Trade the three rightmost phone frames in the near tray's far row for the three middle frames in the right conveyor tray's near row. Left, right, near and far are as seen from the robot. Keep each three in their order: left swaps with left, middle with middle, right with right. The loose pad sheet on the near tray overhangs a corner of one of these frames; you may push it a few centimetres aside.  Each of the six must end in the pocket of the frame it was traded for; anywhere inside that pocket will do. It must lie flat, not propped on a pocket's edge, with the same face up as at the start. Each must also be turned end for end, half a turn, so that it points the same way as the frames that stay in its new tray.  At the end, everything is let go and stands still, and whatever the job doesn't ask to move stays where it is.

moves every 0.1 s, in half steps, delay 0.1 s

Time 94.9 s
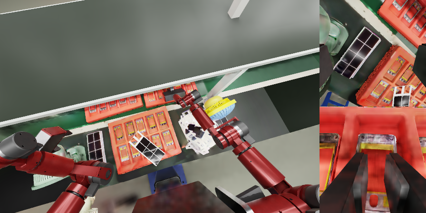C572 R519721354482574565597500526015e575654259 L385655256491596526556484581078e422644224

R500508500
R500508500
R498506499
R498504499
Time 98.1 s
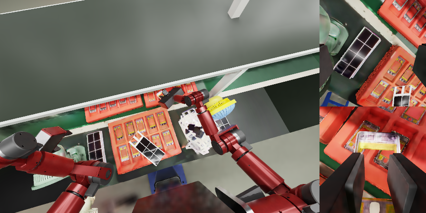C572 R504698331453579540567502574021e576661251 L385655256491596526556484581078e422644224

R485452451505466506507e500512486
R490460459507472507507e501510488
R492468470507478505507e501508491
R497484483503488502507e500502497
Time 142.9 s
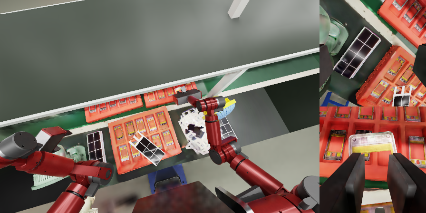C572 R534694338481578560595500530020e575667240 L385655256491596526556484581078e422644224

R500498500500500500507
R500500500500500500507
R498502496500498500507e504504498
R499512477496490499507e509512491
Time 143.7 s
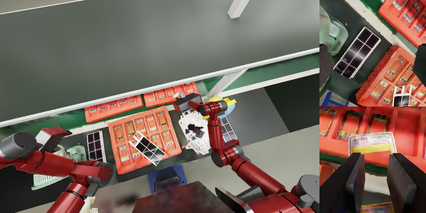C572 R531698325470581551587501550020e580672235 L385655256491596526556484581078e422644224

R483530374496442499507e547540450
R485524358498436499507e552538443
R485518346500434500507e551534441
R488512338500432503507e551528441
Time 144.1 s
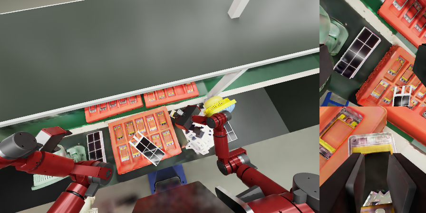C572 R527703296451582530554502584020e589680225 L385655256491596526556484581078e422644224

R494506340502434504507e548522441
R501500352504440505507e545518446
R504496371503450507507e536512455
R506496404501464506507e528508466
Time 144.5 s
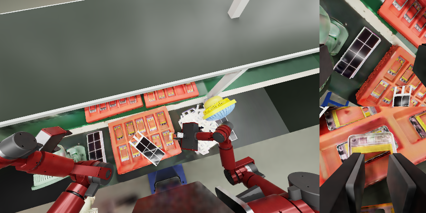C572 R525703262439579504507501600020e599685214 L385655256491596526556484581078e422644224

R504498445502478504507e517504480
R504500481502492501507e506502492
R502500497500500500507
R500500500500500500507
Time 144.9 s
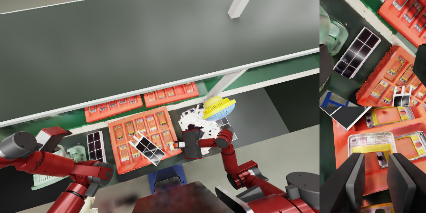C572 R526702251437578496493500600020e602686209 L385655256491596526556484581078e422644224

R500500500500500500507
R500500500500500500507
R501512498500500500507
R501524496500500500507
R502522494498498499507
R502522497498498499507
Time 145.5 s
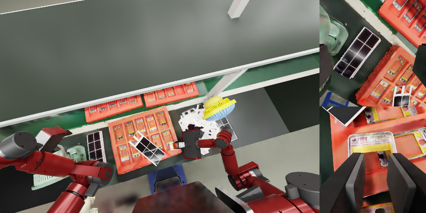C572 R526705251437578496493500600020e603686207 L385655256491596526556484581078e422644224

R501526498500500500507
R501516498500500500507
R501508498498500499507
R500510500500500500507
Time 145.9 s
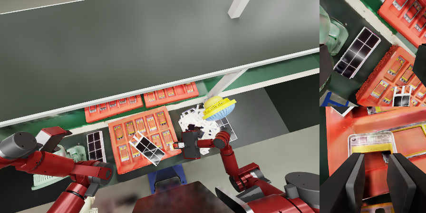C572 R526709251437578495493500600020e605686206 L385655256491596526556484581078e422644224

R500506500500500500496
hold
hold
hold
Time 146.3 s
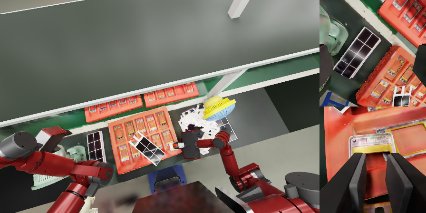C572 R526710251437578495493501600017e605686206 L385655256491596526556484581078e422644224

hold
hold
R500494500
R500488500
R498488499
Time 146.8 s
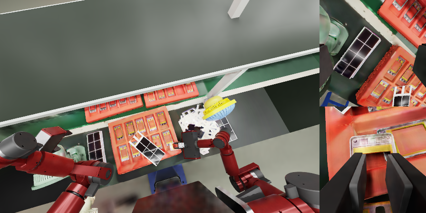C572 R526709251438578495493501600017e605686206 L385655256491596526556484581078e422644224

R498490499
R499482502500500500537
R499474502502500501537
R499472502502500501520
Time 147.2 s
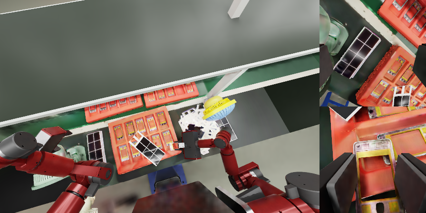C572 R526706251438578495493501600044e604686207 L385655256491596526556484581078e422644224

R500480500
R499478502
R499474502
R499472502
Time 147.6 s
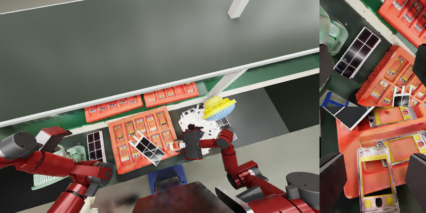C572 R526701250437578495493501600055e602685210 L385655256491596526556484581078e422644224

R499480502
R499492502
hold
hold
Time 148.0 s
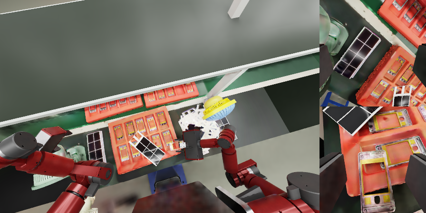C572 R526698251437578495493500600055e600685212 L385655256491596526556484581078e422644224

hold
R498500503e497500505
R491502513e492498514
R484506526501498498500e487496525
R476510537500496497500e479492537
R470512547500494497500e475490546
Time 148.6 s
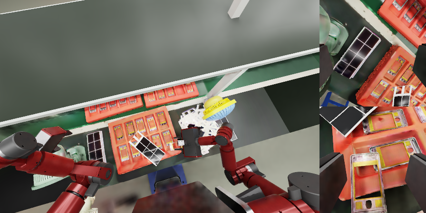C572 R524699255438578495492501600055e598684215 L385655256491596526556484581078e422644224

R465512554501494498500e473486552
R462510559500494497500e470480557
R459510562501492496500e465474564
R457508565502490494500e464470565
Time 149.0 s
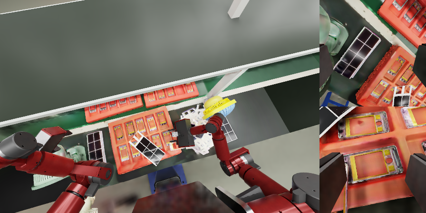C572 R516702267440580491487501599055e592681227 L385655256491596526556484581078e422644224

R458508561503490492500e464464565
R459506559503490492500e465460564
R463506557502490490500e465454561
R466502552504490491500e466452556
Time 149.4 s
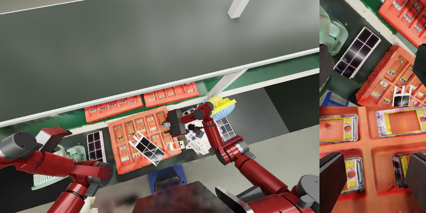C572 R507705280446584488480501598055e585673240 L385655256491596526556484581078e422644224

R471498548504490491500e469450552
R477500543504490488500e471448548
R481498538505490489500e473450542
R485496531504492491500e476454534
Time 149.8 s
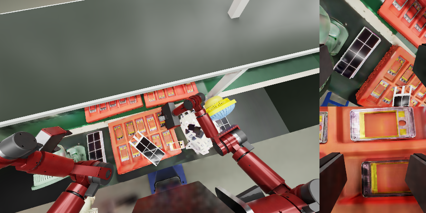C572 R502706290455588487473500596055e578662251 L385655256491596526556484581078e422644224

R490496525503494492500e481460528
R493498520503494492500e485466521
R497498515502494494500e489472516
R499496509e493484510
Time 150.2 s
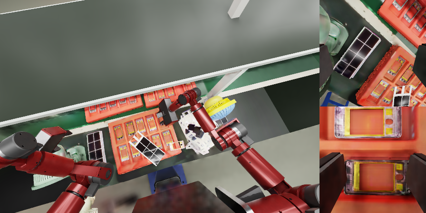C572 R500706295461591486468500595055e574655257 L385655256491596526556484581078e422644224

Re498496503
hold
hold
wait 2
R504512501501502498466
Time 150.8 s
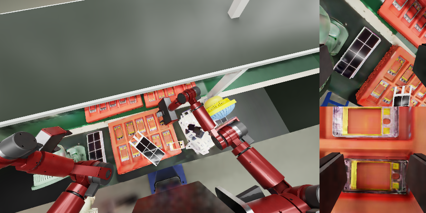C572 R500705295461591486467500595055e574653258 L385655256491596526556484581078e422644224

R507524500501502498466
R508528499500502500483
R508518499
R506516499
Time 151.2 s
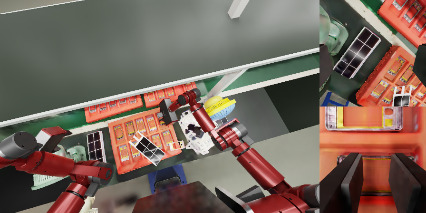C572 R501709295461591488469500595023e575655256 L385655256491596526556484581078e422644224

R502522501
R501522498
R501512498
R500508500
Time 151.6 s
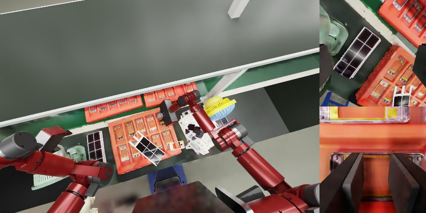C572 R501713295462591488469500595022e575656256 L385655256491596526556484581078e422644224

R500508500
R501506498500500500507
R501506498500500500507e491498491
R500504500500500500512e490496493
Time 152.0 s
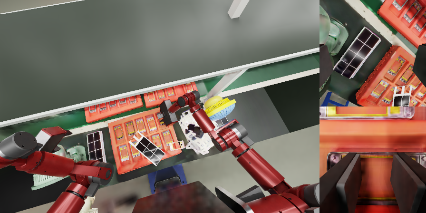C572 R502715296462592488469500595028e575657256 L385655256491596526556484581078e422644224

R497500498497500500510
R501490498498500499506
R500476500500500500506
R499476502502500501506
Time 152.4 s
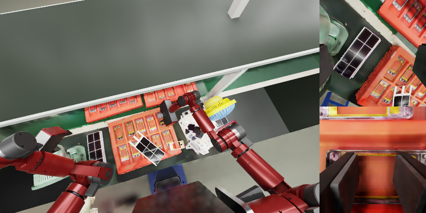C572 R502713295462592487469500595031e574656255 L385655256491596526556484581078e422644224

R500476500500500500506
R500474500500500500506
R499476502500500500506
R499488502500500500506
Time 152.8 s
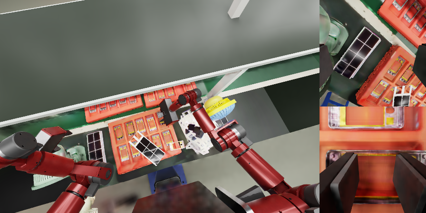C572 R502708295462592487468500595031e574655255 L385655256491596526556484581078e422644224

R499496502502500501506
R500500500500500500506
R501502498500500500506
R500500500500500500506
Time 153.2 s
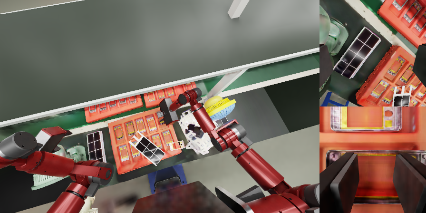C572 R502707295462591487468500595031e573655256 L385655256491596526556484581078e422644224

R500500500500500500506
R502498494500514500506
R504500488498526499506
R505502482500530500506
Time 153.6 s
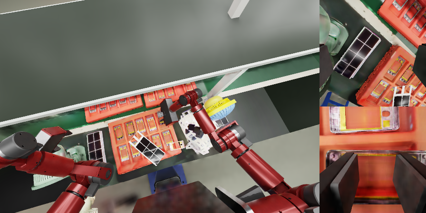C572 R502706295461592490476500597031e574657253 L385655256491596526556484581078e422644224

R507502480500536500506
R506504477500536500506
R505502479500534500506
R505502479499536502506
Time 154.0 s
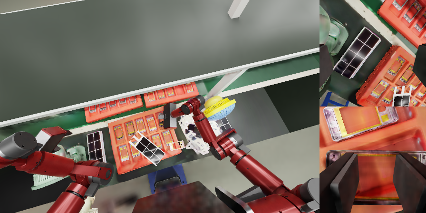C572 R503706291460592501504500600032e575665244 L385655256491596526556484581078e422644224

R506500477500536500506
R506500477500536500506
R503500478500536500506
R506502477500534500506
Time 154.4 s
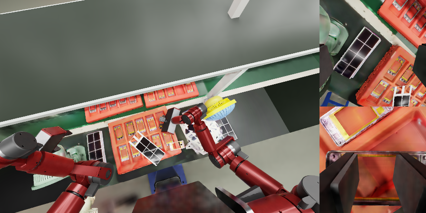C572 R505706287462592513532500595031e574670235 L385655256491596526556484581078e422644224

R505500479500534500507
R505500479500536500507
R503498478500536503507
R504500476499536502506
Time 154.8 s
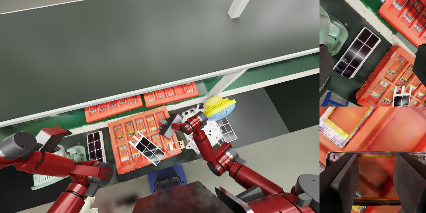C572 R506706284467592523558500582031e573672226 L385655256491596526556484581078e422644224

R506500477500534500506
R500498486500518500506
R500500486500518500506
R505500486500528500506
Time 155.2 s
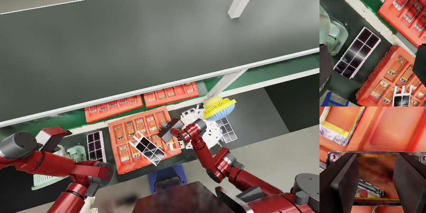C572 R507706280473592530574500567032e571673219 L385655256491596526556484581078e422644224

R502498487499520502506
R502498487500518500506
R505500486500522500506e499502494
R502498487500520500506e501502498
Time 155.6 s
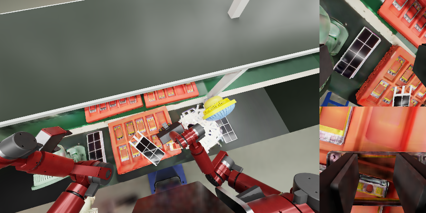C572 R508706278479592534585500553032e569672215 L385655256491596526556484581078e422644224

R503500495501512498506
R500500493500512500506
R501500491500516500506
R500498490500514500506
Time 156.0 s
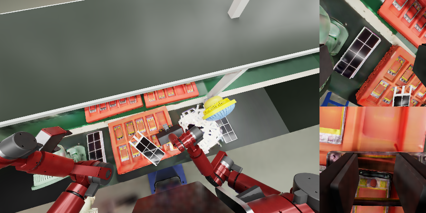C572 R509706276484591537591499542032e569672214 L385655256491596526556484581078e422644224

R501498491499514502506e504502508
R501500491499512502506e506504512
R504500501503506500506
R502500497501506498506
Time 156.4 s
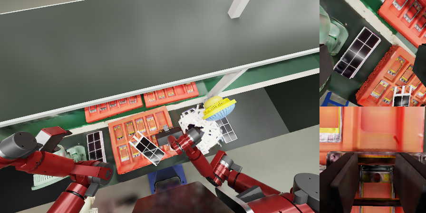C572 R509706274487592538594500533031e568672214 L385655256491596526556484581078e422644224

R502500494500510500506
R499498494500510500506
R501500496500508500506e502502514
R501498496500508500506e507504517
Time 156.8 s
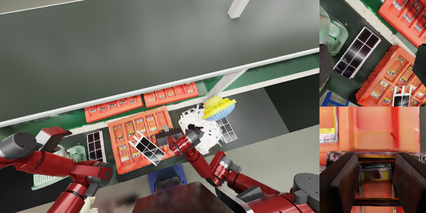C572 R510706273490592539597500526031e568672214 L385655256491596526556484581078e422644224

R504498501500508500506
R502500497500508500506
R502500494500508500506
R498500496500504500506
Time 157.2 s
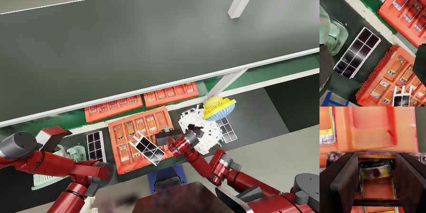C572 R510706273492592540598500520031e568672215 L385655256491596526556484581078e422644224

R500500497500506500506e504502512
R501498496500508500506e505502513
R503498500502508501506
R502500497502508501506
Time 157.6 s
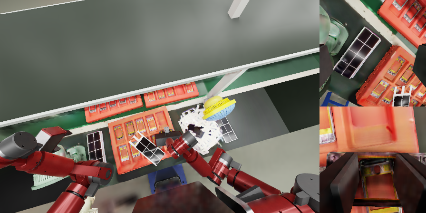C572 R510706272494592540599500515031e568672217 L385655256491596526556484581078e422644224

R501500496500504500506
R500500497500500500506
R500500500500500500506e502502511
R500500500500500500506e502500511
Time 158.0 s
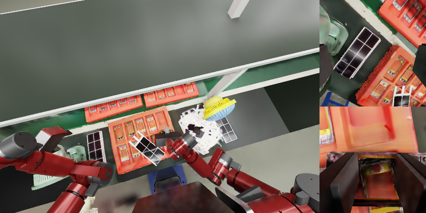C572 R510706271495591540599500512032e568672216 L385655256491596526556484581078e422644224

R500500503500500500506
R501500498498500499506
R501500498500500500506
R498500499500500500506
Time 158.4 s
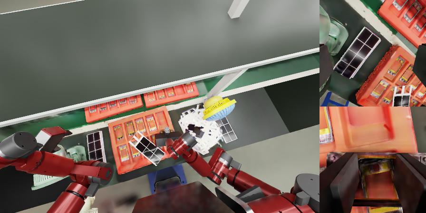C572 R511706271495591540599500512032e568672217 L385655256491596526556484581078e422644224

R500500500500500500506
R500500500500500500506
R500500500500500500506
R500500500500500500506
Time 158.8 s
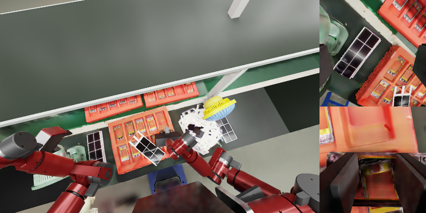C572 R511706271495591540599500512032e568672217 L385655256491596526556484581078e422644224

R500500500500500500506
R500508500500500500506
R503518500500500500506
R503520500500500500506
R503516500500500500506
R501514498500500500506
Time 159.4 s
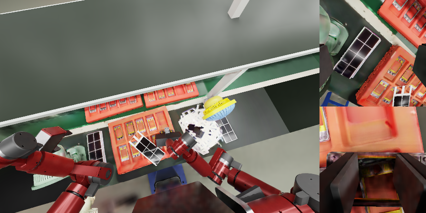C572 R511709271495591540599500512032e569673217 L385655256491596526556484581078e422644224

R501514498498500499506e509506511
R501510498498500499506e509504516
R502502504502500501496
hold
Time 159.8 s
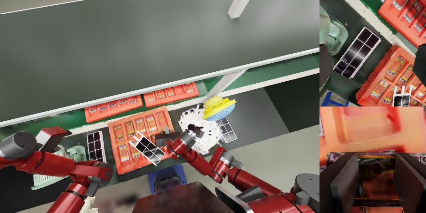C572 R511711271495592540599500512031e571673218 L385655256491596526556484581078e422644224

hold
hold
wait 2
R500494500
R500488500
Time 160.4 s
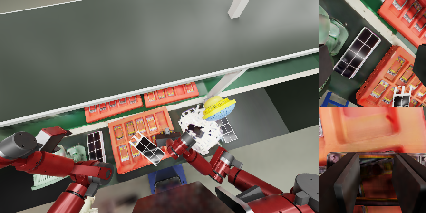C572 R511711271495591540599500512029e571674218 L385655256491596526556484581078e422644224

R499488502
R499490502
R500482500500500500525
R500474500500500500525
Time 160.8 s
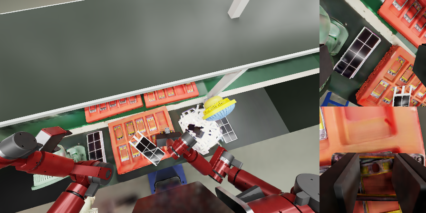C572 R511708271495592540599500512037e570673219 L385655256491596526556484581078e422644224

R497476500500500500509e495494518
R497488500e499496516
R499496504
hold
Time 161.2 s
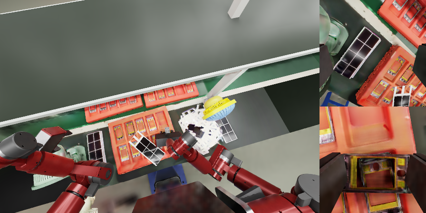C572 R511705271495592540599500512054e570672221 L385655256491596526556484581078e422644224

hold
R506498495e505504496
R525494478500498500500e518516491
R545490456502496501500e535528481
R557488440503494500500e545532473
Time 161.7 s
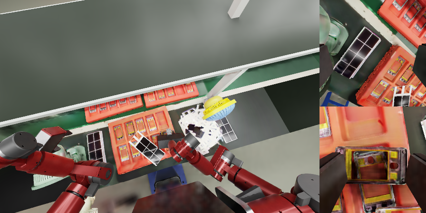C572 R515703268494591540599500513054e572674220 L385655256491596526556484581078e422644224

R560490432501490498500e547530472
R551492438500490500500e543526474
R534498458e527516482
R513500485e512506494
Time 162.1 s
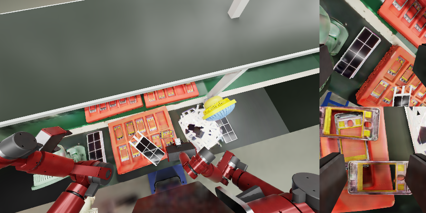C572 R526701254492591540598500519054e581680214 L385655256491596526556484581078e422644224

hold
hold
hold
hold
R500512500498500499467
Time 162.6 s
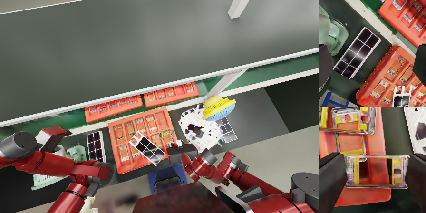C572 R527701253492591540598500519054e582681214 L385655256491596526556484581078e422644224

R500524500497500500467
R503528500500500500484
R504520498
R503518500
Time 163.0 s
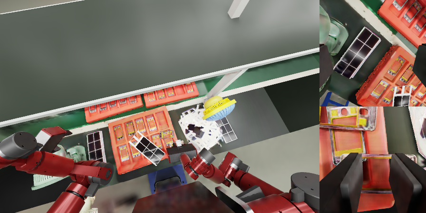C572 R527705253492591540598500519024e584682213 L385655256491596526556484581078e422644224

R502520501
R501520498
R501516498
R501512498
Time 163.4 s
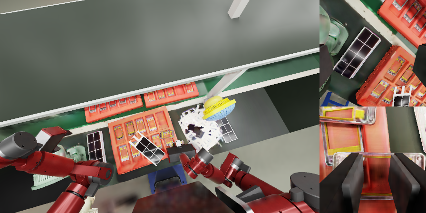C572 R527709253492591540598500519023e586682212 L385655256491596526556484581078e422644224

R501510498
R500508500498500499506
R502506501498500499506
R500502500500500500512
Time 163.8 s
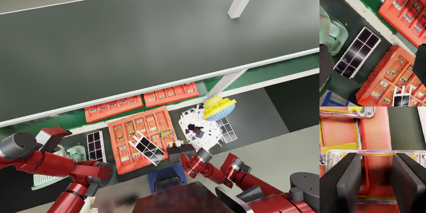C572 R527711253493592539598500519027e587683211 L385655256491596526556484581078e422644224

R500502500500500500510
R500488500500500500506
R500476500500500500506
R499480502500500503506
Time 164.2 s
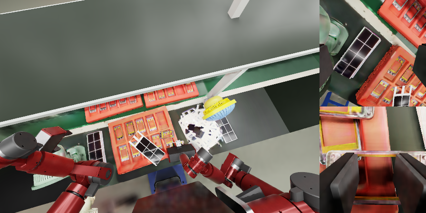C572 R527710253493592539598500519031e587683211 L385655256491596526556484581078e422644224

R499480502502500501506
R500476500500500500506
R497482500500500500506
R497494500500500500506
